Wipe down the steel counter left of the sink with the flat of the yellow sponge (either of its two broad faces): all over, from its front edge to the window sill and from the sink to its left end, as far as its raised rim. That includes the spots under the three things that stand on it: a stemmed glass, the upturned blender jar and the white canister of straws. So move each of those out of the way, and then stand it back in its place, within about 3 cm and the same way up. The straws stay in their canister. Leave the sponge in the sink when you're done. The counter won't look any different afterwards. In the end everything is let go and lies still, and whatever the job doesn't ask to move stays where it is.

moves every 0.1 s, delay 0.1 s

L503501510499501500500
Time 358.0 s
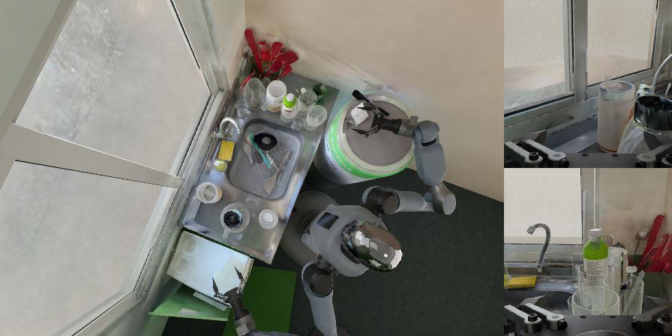C582 R606794353408525529530499595103e711817256 L461794184453523585588502548104e579806095

L505502521498503499500
L511504538497505499500e490477493
L513505546497506498500e487469492
L518508554495507498500
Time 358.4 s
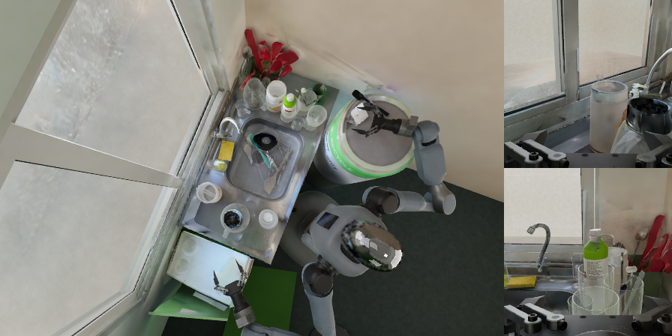C582 R606794353408525529530499595103e711817256 L463795194456526586589502545104e575802094

L518507558495508498500
L519506557496508498500e464475495
L517506552496507499500e463470496
L514507539496506499500
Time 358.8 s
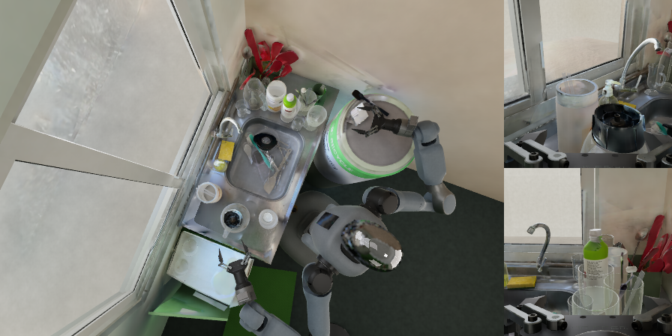C582 R606794353408525529530499595103e711817256 L469797216464532588593502537104e563793091

L512504531497505499500
L505502515e486488500
L503501506e497489500
hold
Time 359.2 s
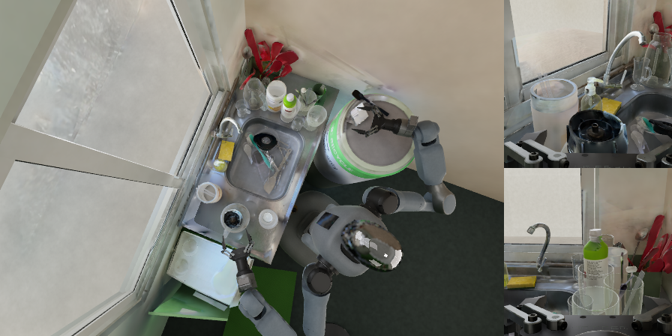C582 R606794353408525529530499595103e711817256 L472799227470535589595502532104e554788091

hold
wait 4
L500506507
L500513513
L501519522
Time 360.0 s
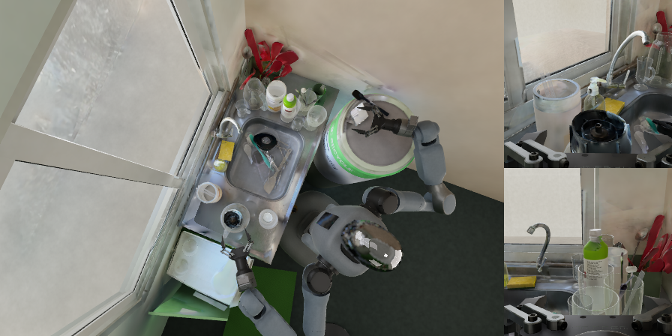C582 R606794353408525529530499595103e711817256 L471800228468535588594503533104e553786091

L498519525e473491504
L497515525e470492505
L496513523
L496510520
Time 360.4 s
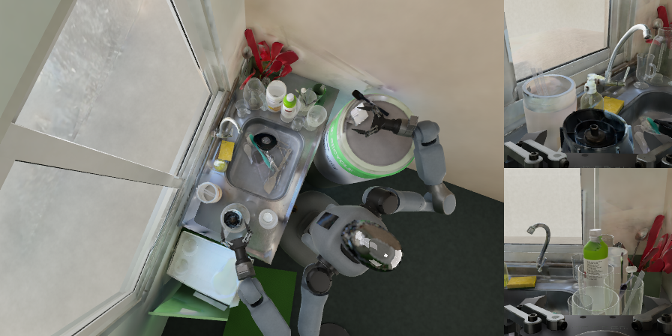C582 R606794353408525529530499595103e711817256 L470806237469535588595503532104e543784093

L497509516
L498505508500500499460
L500503503500500499460
L500502500500500500463
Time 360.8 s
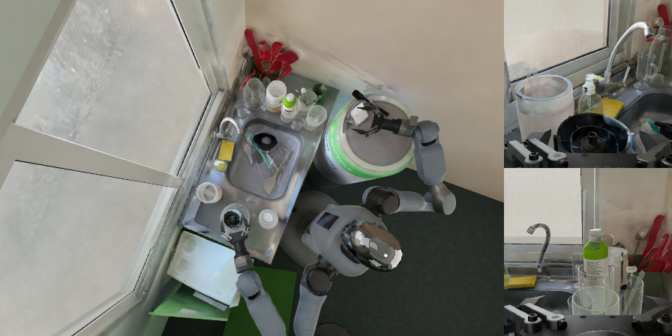C582 R606794353408525529530499595103e711817256 L469808243469535588595502532086e536784095

L500502500500500500483
L500502500500500500484
L500502500500500499484
L500502500500500499484
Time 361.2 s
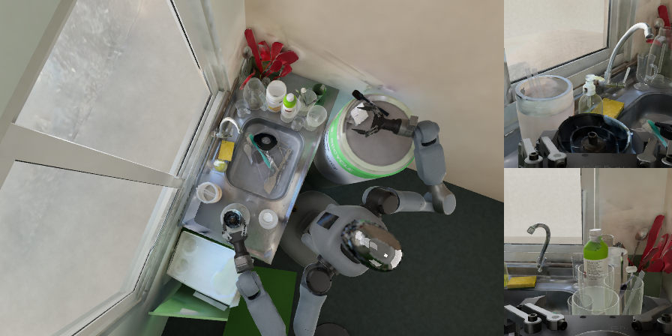C582 R606794353408525529530499595103e711817256 L469808243469535589595502532076e536784095

L500502500
L500502500
L500502500
L500502500
L500502500
L500502500
L500502500
L500502500
L500493500
L500483500
L491473491
L481465484
L463468470503499504490
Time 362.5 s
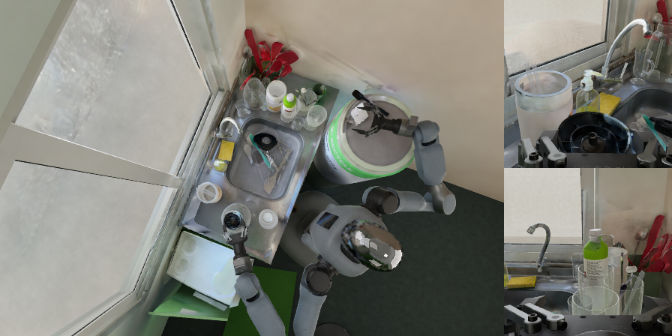C582 R606794353408525529530499595103e711817256 L469806240472539588595499531076e536785095

L452478460503498504490
L450486457503498503490
L452487458503499502490
L453488458502499502490
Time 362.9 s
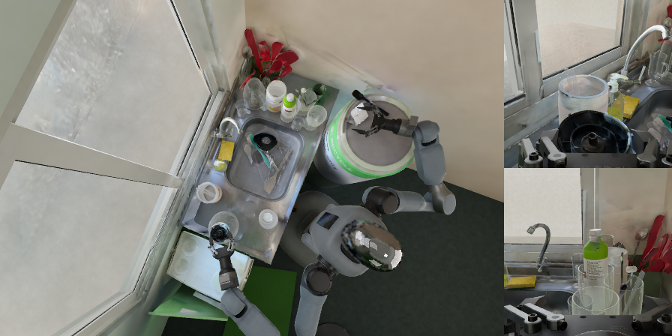C582 R606794353408525529530499595103e711817256 L453802225471538588595501531076e538785094

L453487458502498502490
L453486459503499503490
L454484459503499503490
L453485458503499503490
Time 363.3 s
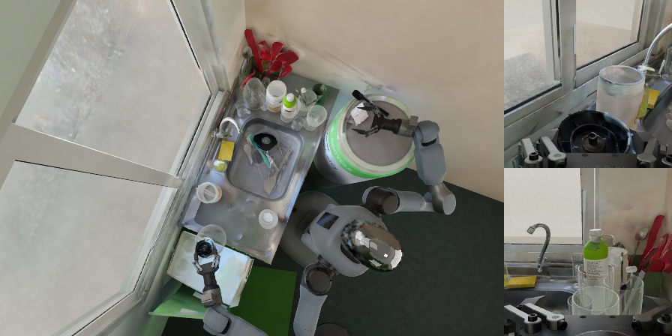C582 R606794353408525529530499595103e711817256 L437803208471538588595500531076e535784095

L454484457503499503490
L453484458503499503490
L454484458503499503490
L462497466503498503490e480507509
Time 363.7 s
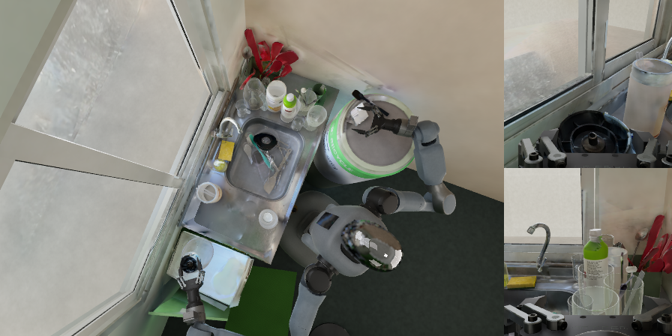C582 R606794353408525529530499595103e711817256 L420804192472539588595500530076e528783098

L470509474503498503490e485507507
L485523489503500502490
L495527499503501501490
L499519503503500501490
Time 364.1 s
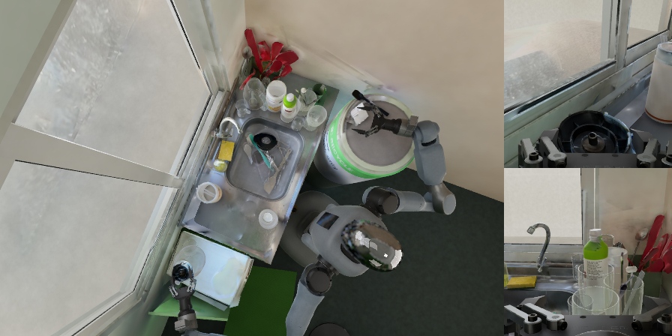C582 R606794353408525529530499595103e711817256 L411814182470538587595501532076e522785100

L498511504503500502490
L496503509502500502490
L494506511
L496504507500500501528
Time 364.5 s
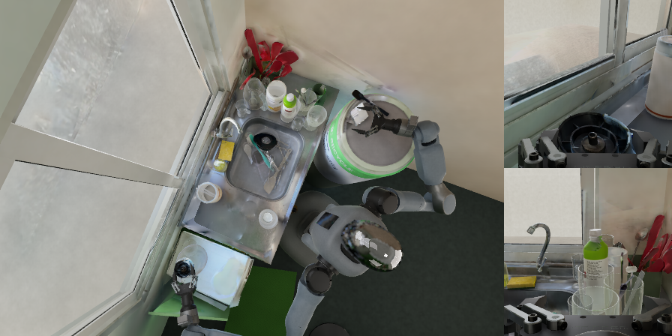C582 R606794353408525529530499595103e711817256 L411819185470535589595501531076e521785100

L497502500500499501528
L498502499500499500523
L500501500500500499507
hold
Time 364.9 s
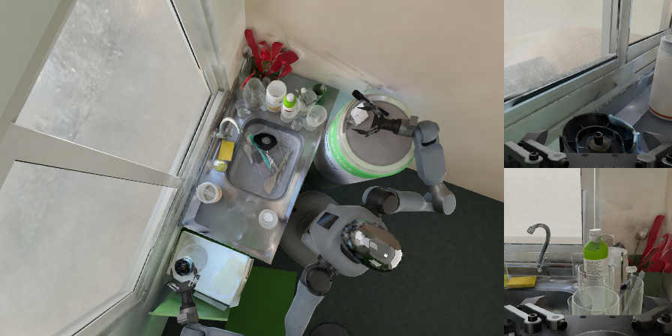C582 R606794353408525529530499595103e711817256 L410820186469535588595502532102e521785101

hold
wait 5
L502487495
L504475489
L506460491500501501500
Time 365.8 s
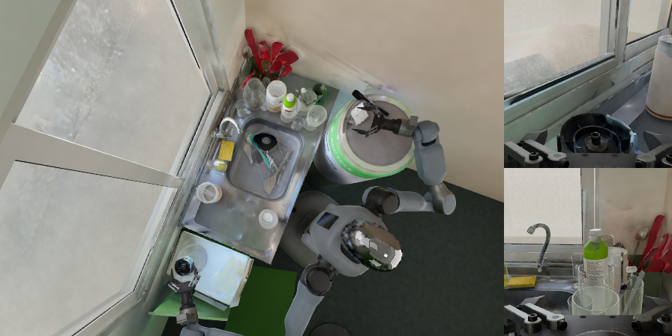C582 R606794353408525529530499595103e711817256 L411818185470536588595501531103e521785101

L509455496500502501500
L514467527499507502500
L518486552497511501500
L523497570495516500500
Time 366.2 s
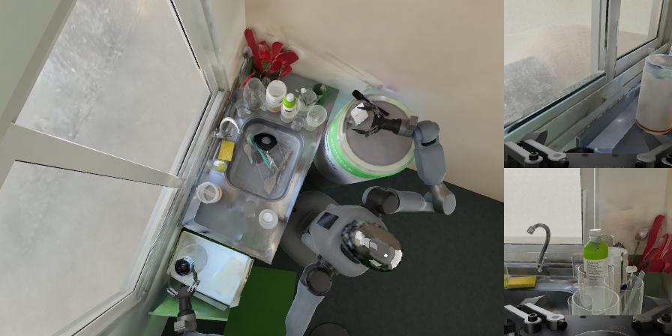C582 R606794353408525529530499595103e711817256 L415805189475537589597502526103e520785101

L523497569495516500500
L521498567496515500500
L521497567496514501500
L521497566496513501500
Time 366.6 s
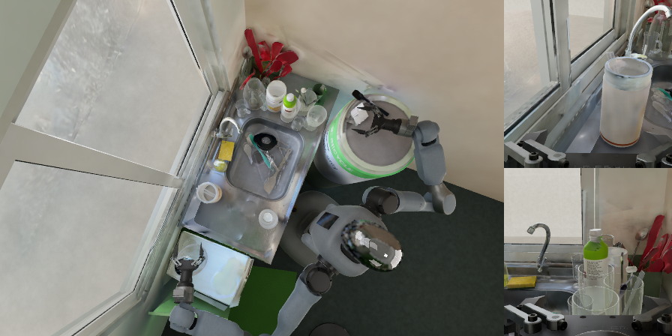C582 R606794353408525529530499595103e711817256 L424805217495544590600503504103e507786110

L522496566497512500500
L521497564497511500500
L519497561497511501500
L514497548498509501500
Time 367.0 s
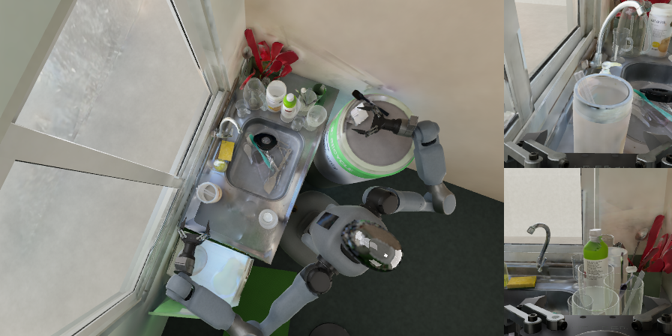C582 R606794353408525529530499595103e711817256 L433805244510549587599502487103e495786122

L510497535498506500500
L502498516
L501499506
L498500498
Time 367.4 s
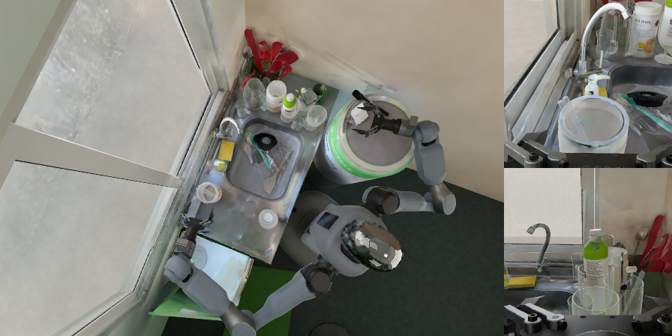C582 R606794353408525529530499595103e711817256 L437804257517551584598502479103e488785131

L499500498
L499500498
hold
hold
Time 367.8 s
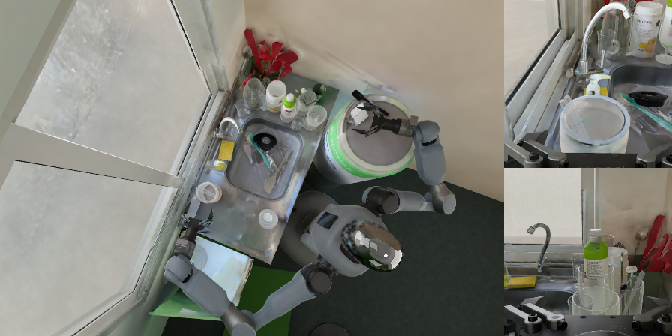C582 R606794353408525529530499595103e711817256 L437804257516551585598502480103e488785131

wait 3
L502508507
L505516514
L509522521
L510522525500502500500
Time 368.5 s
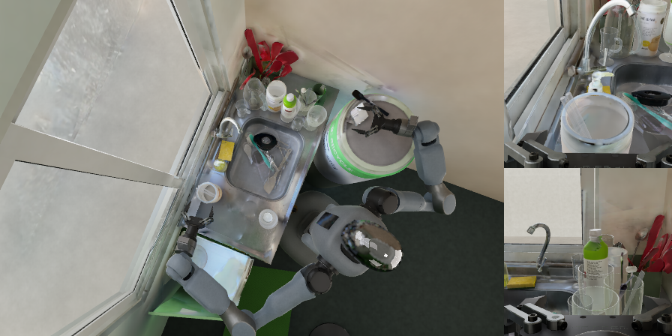C582 R606794353408525529530499595103e711817256 L437808259515551585598503481103e487786132

L510520526
L508518525
L507513521
L506510517
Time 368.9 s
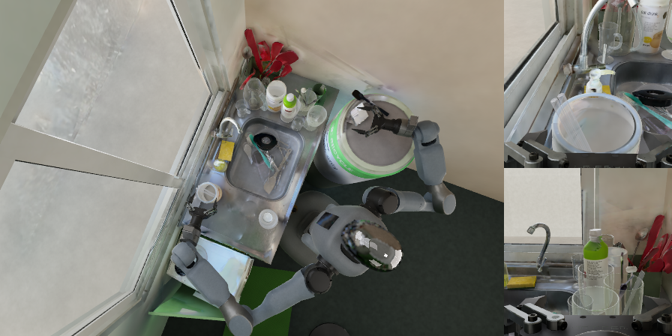C582 R606794353408525529530499595103e711817256 L440815269516551585598503480103e485787136

L504505509500501500476e498495504
L503503504500501500476e499495502
L500499501500500500481
L500499501500500500481
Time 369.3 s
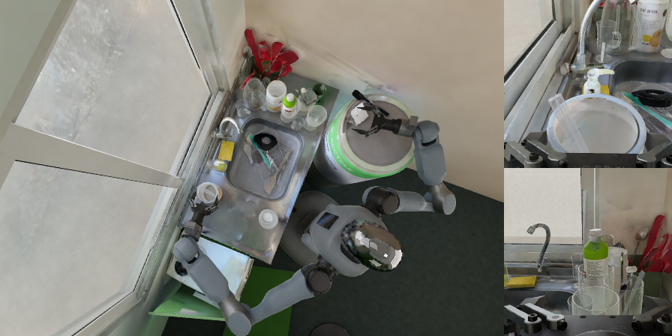C582 R606794353408525529530499595103e711817256 L441817272517551584598502479098e484787137

L500499501500500500481
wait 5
L500486500
L500473499
L503473479501496501490
